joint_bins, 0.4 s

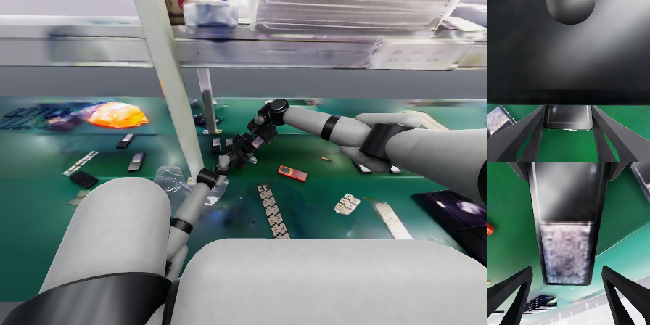R joints -57 14 -57 -73 -51 5 -74, 646 -28 130, 36 -12 -92, 68 71 18, 79. L joints 7 23 -15 -116 -1 15 -26, 585 41 97, 73 -64 -25, -68 -71 -19, 52. Torso joints 600. Base. Camera 65 59 566, 69 0 -72, 0 -100 1

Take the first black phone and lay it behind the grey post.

127 128 132 132 128 122 128 229 128 128 128 128 128 128 128 96 128 128 128 128
